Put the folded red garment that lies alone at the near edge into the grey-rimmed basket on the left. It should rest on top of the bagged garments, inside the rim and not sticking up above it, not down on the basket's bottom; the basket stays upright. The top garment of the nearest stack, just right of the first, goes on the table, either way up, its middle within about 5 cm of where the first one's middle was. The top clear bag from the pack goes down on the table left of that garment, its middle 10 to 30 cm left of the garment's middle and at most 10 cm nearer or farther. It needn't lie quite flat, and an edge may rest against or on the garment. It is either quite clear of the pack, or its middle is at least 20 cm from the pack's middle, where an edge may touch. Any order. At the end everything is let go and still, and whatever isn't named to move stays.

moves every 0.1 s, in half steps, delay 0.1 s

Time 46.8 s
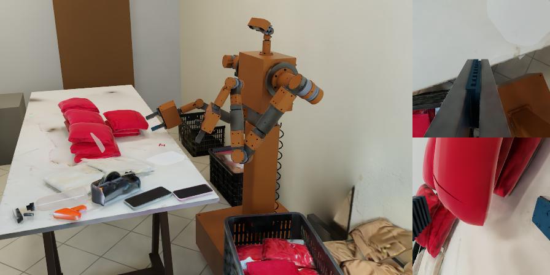C520 R419669765408534479518583553088e557681784 L488654661453588500500499600000e534663641

R483498497
R485498496e478510514
R483500497e474512516
R481498497
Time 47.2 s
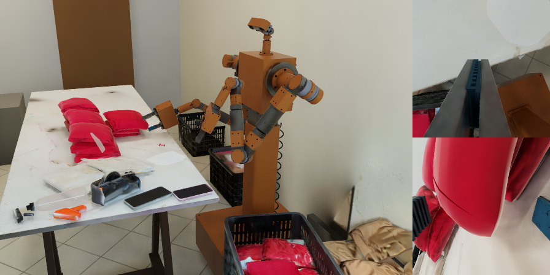C520 R415668764408534479519583552088e552682785 L488654661453588500500499600000e534663641

R483500497
R485500496
R487500496
R488498498
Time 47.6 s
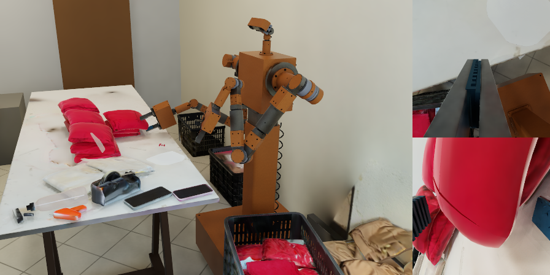C520 R412668763408534478518583552088e548682785 L488655661453588500500499600000e534663641

R489498498e483506511
R489500498e483506511
R489500498
R491500497
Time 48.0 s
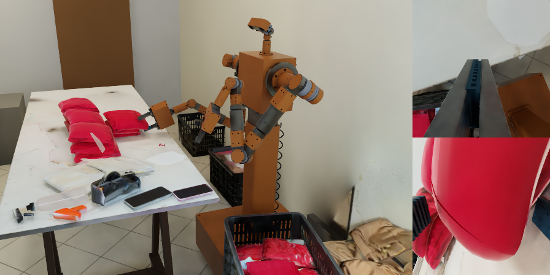C520 R410668763408534479519583552088e546683786 L488655661453588500500499600000e534663641

R491500497
R496488499500500500464
R498476500500500500464
R498482500500500500474
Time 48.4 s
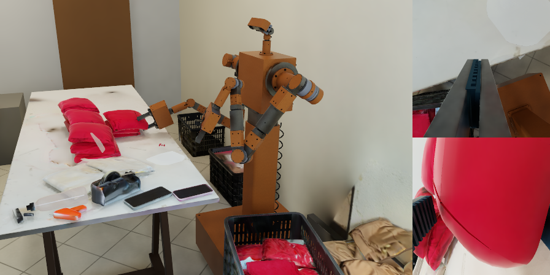C520 R408666762408534479519583553066e543683785 L488655661453588500500499600000e534663641

R500494500498500500460
R500500500500500500460
R500500500500500500460
R500498500500500500460
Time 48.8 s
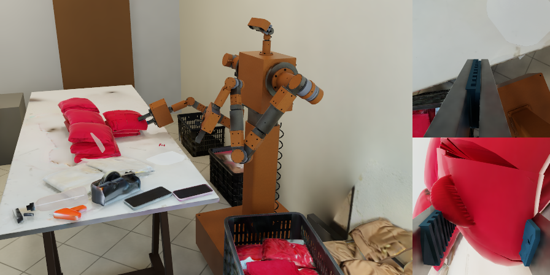C520 R408666763409534479519583552041e542682785 L488655661453588500500499600000e534663641

R500500500500500500460
R500500500500500500460
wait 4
R506502489500498498490e502500502
R520506460499496494490e504500499
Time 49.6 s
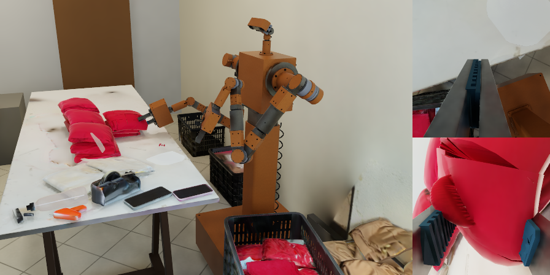C520 R408666762409535479519583553041e543682784 L488655661453588500500499600000e534663641

R539510427500494490490e507498495
R558512404502494486490e509496493
R575510395503496483490e511496490
R585504399504500485490e513496490
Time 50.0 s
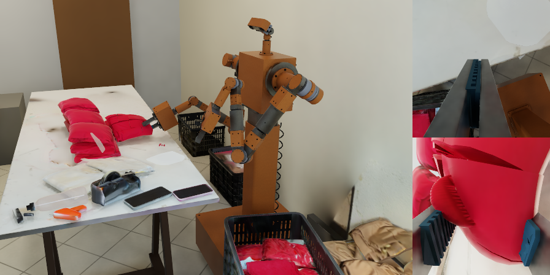C520 R421669744414545477527579554041e544682783 L488655661453588500500499600000e534663641

R592496413502504489490e515498492
R594488430503508495490e515498494
R589480449502514500490e511498494
R579474463498514502490e509498494
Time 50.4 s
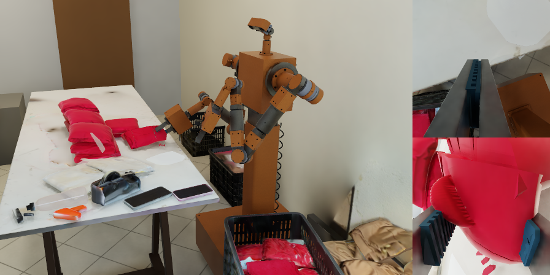C520 R441669729416551484536576554041e547681781 L488655661453588500500499600000e534663641

R567470475497514507490e507498495
R550474486497512507490e506498497
R529484491497506505490e504500497
R510494496e502500500
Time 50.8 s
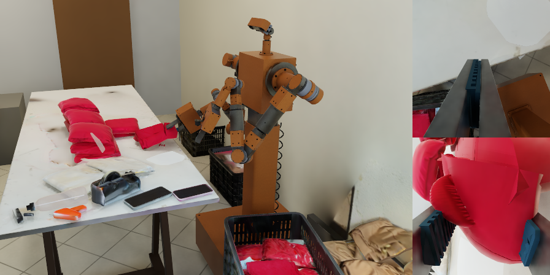C520 R452664725413548491538579548041e548681781 L488655661453588500500499600000e534663641

hold
hold
hold
hold
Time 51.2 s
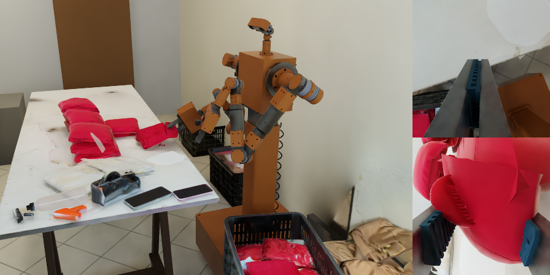C520 R452663725413548491538579548041e548681781 L488655661453588500500499600000e534663641

hold
R500512500500500500462
R500524500500500500465
R500526502500500500466
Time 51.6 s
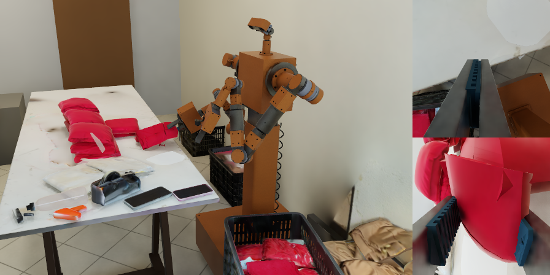C520 R452665725412547490537580547035e548682782 L488655661453588500500499600000e534663641

R500526502500500500466e487512520
R500524502e483510519
R498514502
R500512500
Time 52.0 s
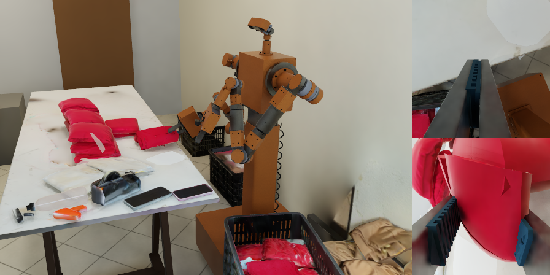C520 R453669725412547490537580548035e547684786 L488655661453588500500499600000e534663641

R500516500
R500516500
R500516502
R500514502
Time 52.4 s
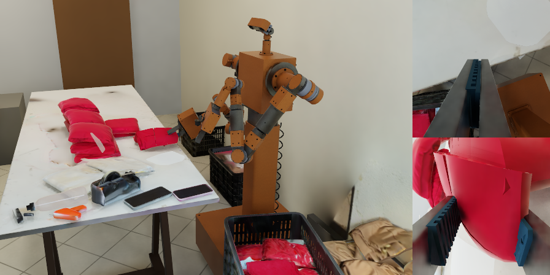C520 R452671724412546490536580548035e547684787 L488655661453588500500499600000e534663641

R500512500
R500512500e491504507
R498512502e489504508
R498510502
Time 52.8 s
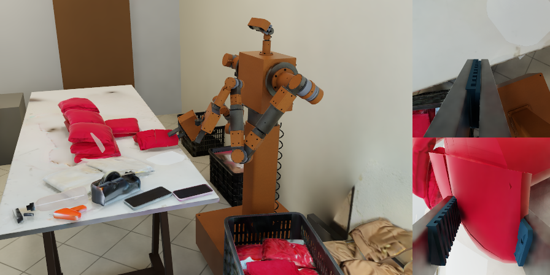C520 R453675724412547490537580548035e547685789 L488655661453588500500499600000e534663641

R500508500
R500508500
R500500500502500500514
R500490502502500500509
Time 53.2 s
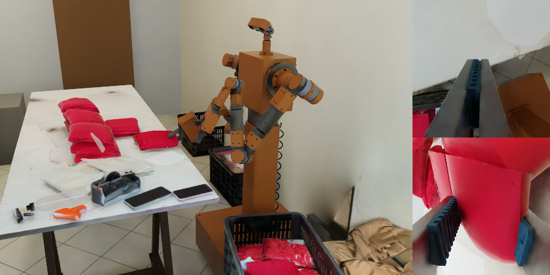C520 R452675724412546490537580548036e547685789 L488655661453588500500499600000e534663641

R500488500500500500540
R500488500500500500540
R500492500500500500531
R498498500500500500519
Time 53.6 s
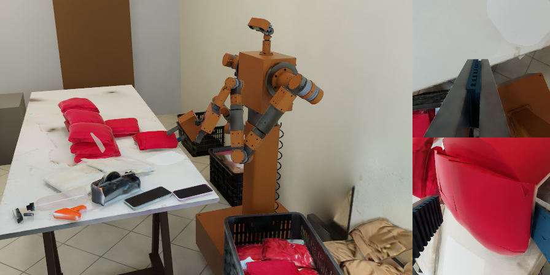C520 R453674725412547490537579548079e546685789 L488655661453588500500499600000e534663641

R498500500500500500506
hold
hold
hold
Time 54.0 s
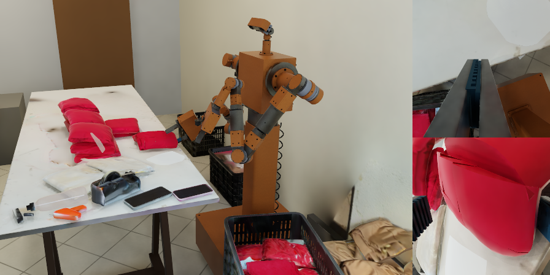C520 R452673725412547490537580548086e547685789 L488655661453588500500499600000e534663641

hold
R512502498
R524500496
R528500496
R526500496
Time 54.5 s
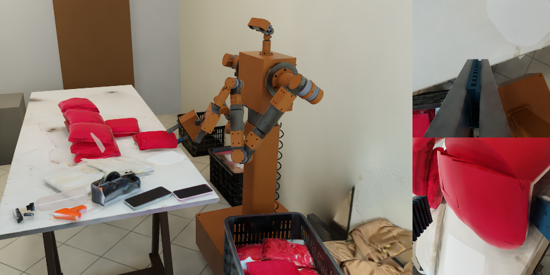C520 R455673725412546490537579549086e548685789 L488655661453588500500499600000e534663641

R522500497
R520500497
R516500498
R514500496
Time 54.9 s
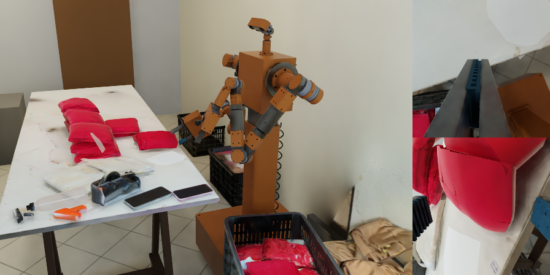C520 R460674724412547490537579549086e551685789 L488655661453588500500499600000e534663641

R514500498
R514500498e496502503
R512500498e494502503
R510500498
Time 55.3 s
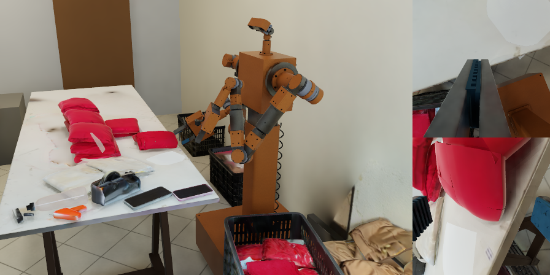C520 R463674723412547490537579548086e553685789 L488655661453588500500499600000e534663641

R510500498
R510500498
R508500499
R508500499
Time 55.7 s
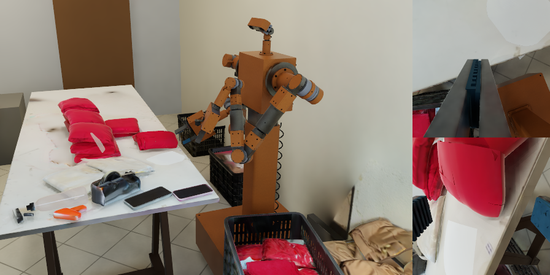C520 R464674723412547490537579549086e553685789 L488655661453588500500499600000e534663641

R510500498
R510500498
R510500496e492502501
R510500498e490502502
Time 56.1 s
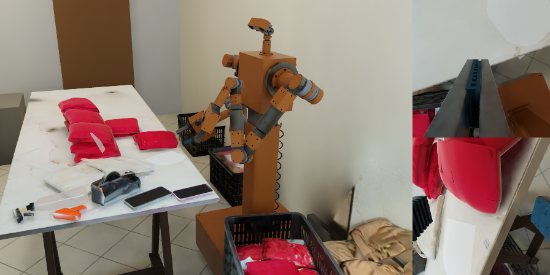C520 R467674723412547491537579549086e554685789 L488655661453588500500499600000e534663641

R508498499
R508500499
R504500499
hold
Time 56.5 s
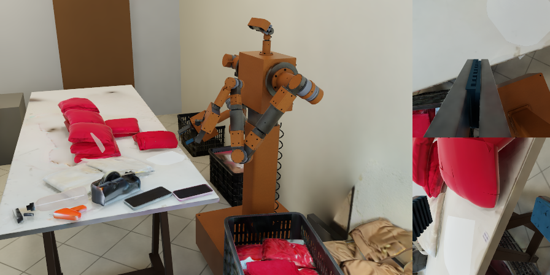C520 R468673722412547490537579548086e552684788 L488655661453588500500499600000e534663641

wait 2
R482488501500502498500e484496486
R439456499501504496500e440486455
R402418497501504496500e399470425
R397392490499502494500e383452411
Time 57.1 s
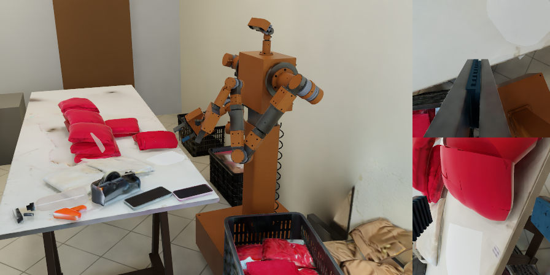C520 R460668723413549493540577549086e545682783 L488655661453588500500499600000e534663641

R417392487497498492500e394444420
R449422488497496496500e431458448
R481466495e475482480
R498494498
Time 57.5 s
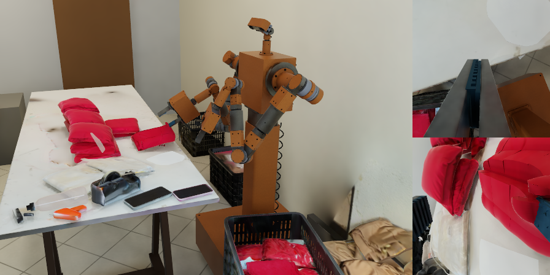C520 R445649721415552492543576548086e527674769 L488655661453588500500499600000e534663641

hold
hold
hold
hold
R490508500
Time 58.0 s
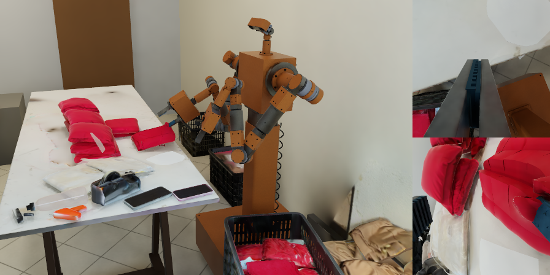C520 R445650721416553492543576548086e526674769 L488655661453588500500499600000e534663641

R481514497
R479516497
R480518499e467506519
R480518499e463506520
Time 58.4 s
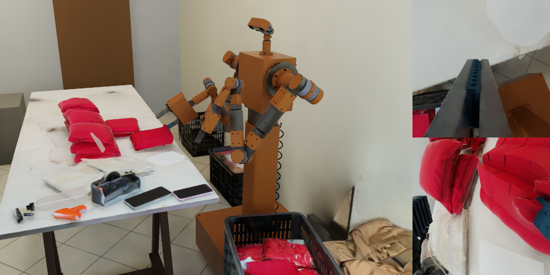C520 R442654720416554491544576548086e524674771 L488655661453588500500499600000e534663641

R476516500
R480514499
R486518500
R492524499
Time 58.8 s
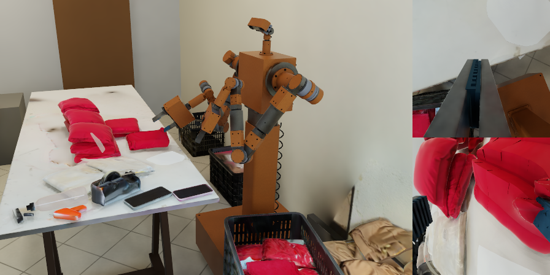C520 R438656719416553491543576549086e521675774 L488655661453588500500499600000e534663641

R494528499
R494518501e488506516
R496518503e488508516
R496524501
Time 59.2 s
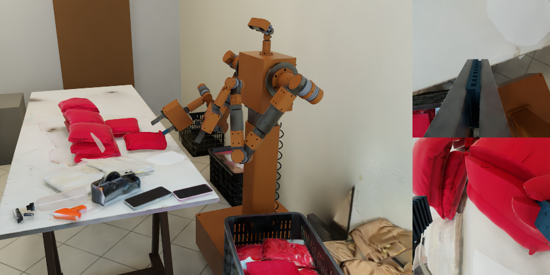C520 R436661719416553491543576548086e520677777 L488655661453588500500499600000e534663641

R496526501
R498518502
R502494502
R506478499
